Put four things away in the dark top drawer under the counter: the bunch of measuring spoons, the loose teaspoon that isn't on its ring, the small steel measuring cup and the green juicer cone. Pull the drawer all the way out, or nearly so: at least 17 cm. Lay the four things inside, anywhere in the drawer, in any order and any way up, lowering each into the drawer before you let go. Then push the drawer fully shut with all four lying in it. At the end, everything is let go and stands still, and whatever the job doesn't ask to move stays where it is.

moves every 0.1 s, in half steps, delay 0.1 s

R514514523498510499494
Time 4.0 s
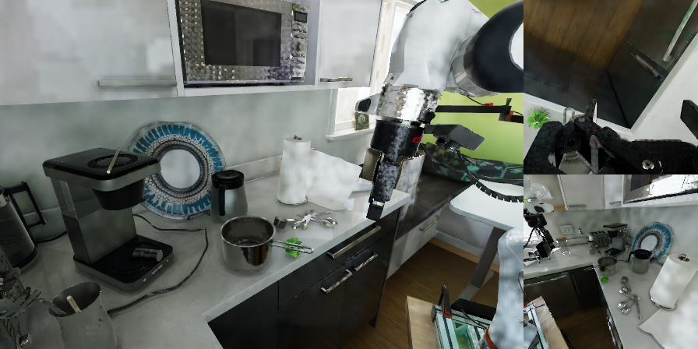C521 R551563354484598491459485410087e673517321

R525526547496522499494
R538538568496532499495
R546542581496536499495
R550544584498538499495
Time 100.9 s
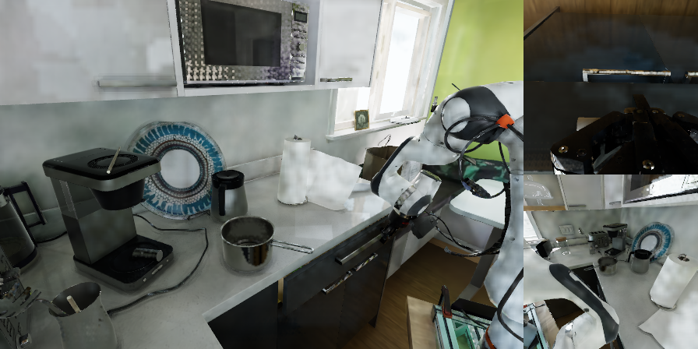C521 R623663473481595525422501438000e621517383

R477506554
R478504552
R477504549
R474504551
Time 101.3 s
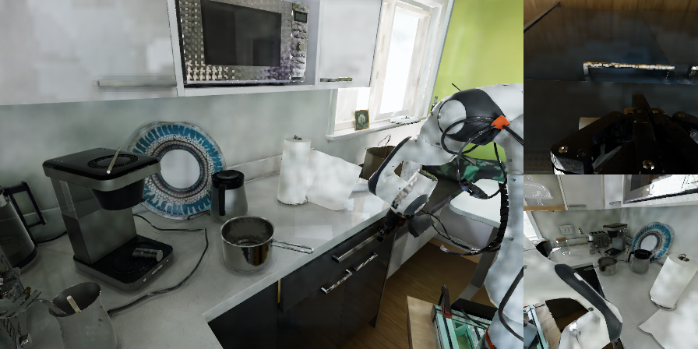C521 R622663476480595526422501437000e620518384

R472504552
R475502549
R476502545
R480502540
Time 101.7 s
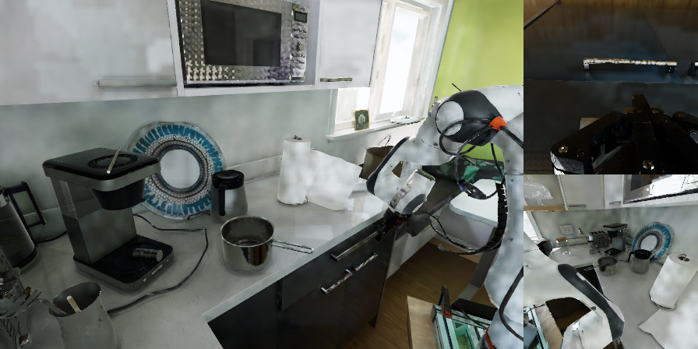C521 R621663477480594526422501438000e619519385

R482502538
R483502537
R484502533
R487502528
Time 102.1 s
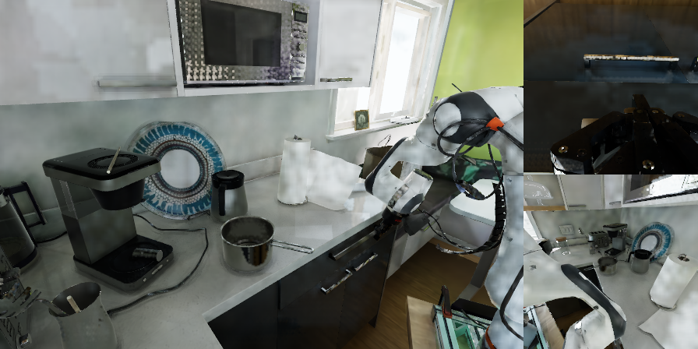C521 R620664479480594527421501439000e619520386

R493500517
R497498511
R495492509
R494490506
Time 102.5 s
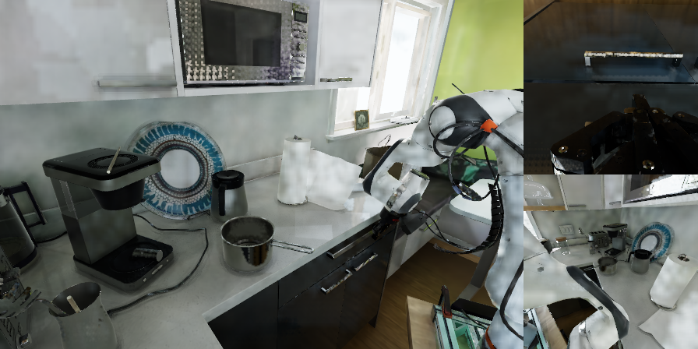C521 R619665481480595526421500439000e618521388

R494490506
R494490506
R494490506
R494490506
R494490506
R494490506
R494490506
R517464478503498503522
R539440449503498503522
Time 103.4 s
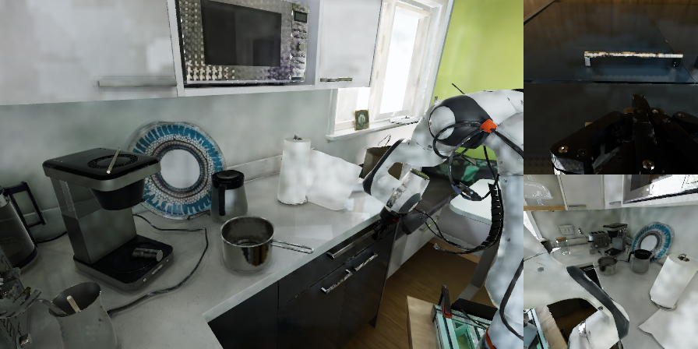C521 R619665481480595526421500439001e619521387

R542420444503498503540
R539410434501498502532
R530414428499498502540
R524424422498500501536
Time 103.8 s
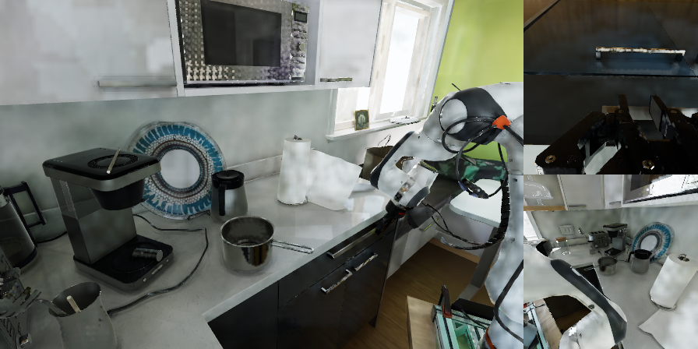C521 R624655482480594528421502439034e621516382

R522436415496500501540
R522442413495500503540
R516464421495500503531
R511484428495500503521
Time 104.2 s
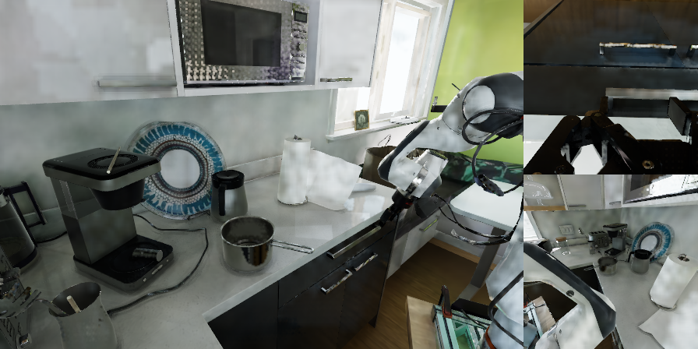C521 R627643478480593529421502439074e625511372

R507500437496500501513
R507512442494498500500
R506514445494498500500
R509514449
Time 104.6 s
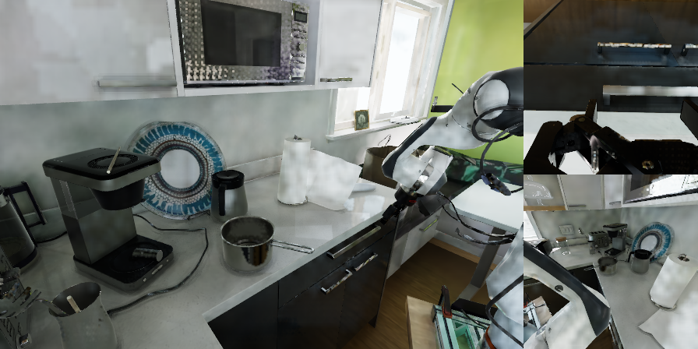C521 R627641477479593529421501439087e626509368

R508512454
R505508464
R501504475
R502502488
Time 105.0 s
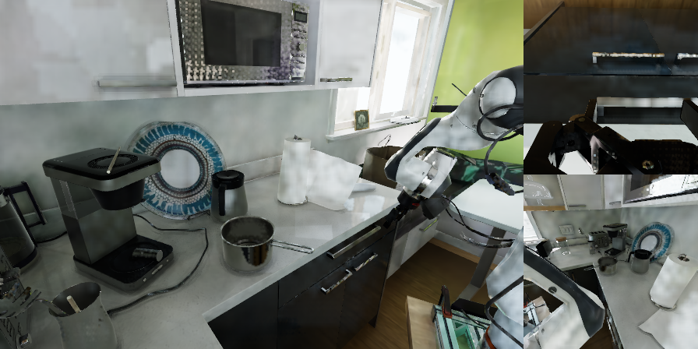C521 R628642471479594527421500439087e627508366

hold
R501502502
R503502505
R503502505
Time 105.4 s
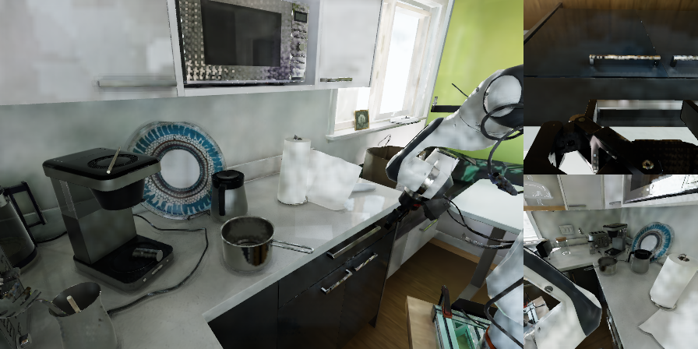C521 R627642470479594526421499438087e627508365

R503502505
R503502505
R503502505
R503502505
R503502505
R503502505
R503502505
R500502506
R500502506
R501502504
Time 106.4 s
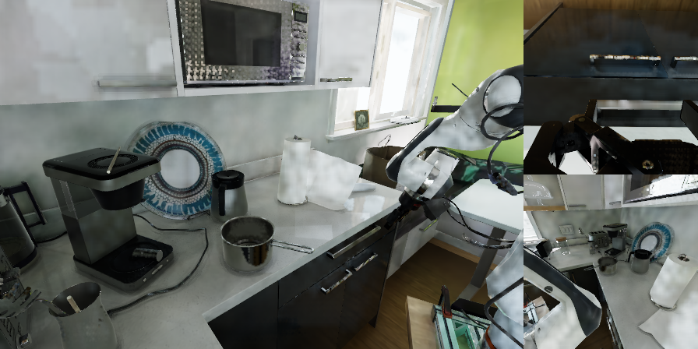C521 R628642470479594526421500438087e627508365

R501502504
hold
hold
hold
